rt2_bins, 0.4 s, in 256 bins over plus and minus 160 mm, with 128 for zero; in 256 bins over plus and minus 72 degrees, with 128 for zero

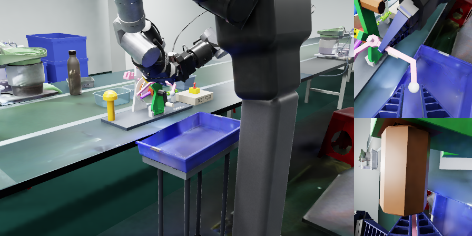R 326 121 184, 30 85 -43, 10 -48 -87, 8. L 242 171 200, 32 -79 -53, -89 -44 14, 25. Camera -569 1004 473, 64 -69 -33, -73 -68 1

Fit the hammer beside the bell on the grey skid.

0 128 128 128 128 128 128 255 128 128 128 128 128 128 190
